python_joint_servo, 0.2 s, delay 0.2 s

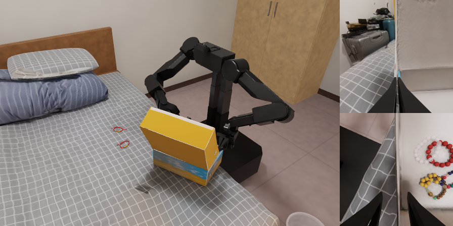R joints -55 7 84 -79 -51 43 54, 318 130 94, -21 43 -88, 91 42 0, 38. L joints 8 -74 -62 123 111 60 70, 306 434 188, 92 39 -5, 39 -92 -2, 2. Camera 1067 1112 1097, -46 -69 -56, -83 55 0
right.servo_j([-0.966, 0.119, 1.470, -1.372, -0.897, 0.743, 0.945])
right.gripper.move(0.038)
left.servo_j([0.138, -1.288, -1.075, 2.153, 1.941, 1.053, 1.216])
left.gripper.move(0.002)

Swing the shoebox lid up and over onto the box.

right.servo_j([-0.971, 0.119, 1.469, -1.376, -0.895, 0.739, 0.948])
right.gripper.move(0.022)
left.gripper.move(0.000)
